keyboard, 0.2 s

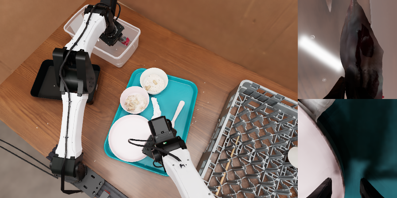R 8 746 90, -25 96 10, 84 27 -47, 28. L -160 723 596, 6 93 35, 63 -31 71, 6. Camera 773, -1 93 37, 100 1 0

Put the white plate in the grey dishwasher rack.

R> x6 L> z20
